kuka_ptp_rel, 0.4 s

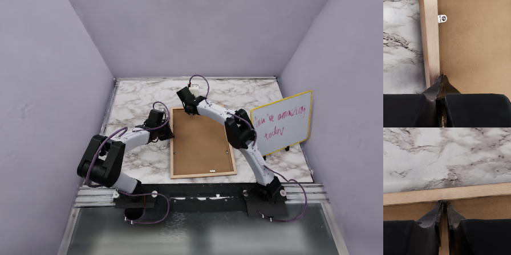R joints 41 143 119 -29 29 33, 488 36 30, 70 -2 -71, -4 -100 -1, 8. L joints -20 89 40 -4 11 -35, 304 143 34, 50 -37 -78, 6 -89 46, 0. Camera -112 42 853, 49 -1 -87, -1 -100 0

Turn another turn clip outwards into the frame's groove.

R: PTP_REL {A1 0.13, A2 -0.22, A3 -0.05, A4 0.31, A5 0.01, A6 -0.15}
R: GRIP(21.4)
L: PTP_REL {A1 0.01, A2 -0.33, A3 0.16, A4 -0.49, A5 0.01, A6 0.01}
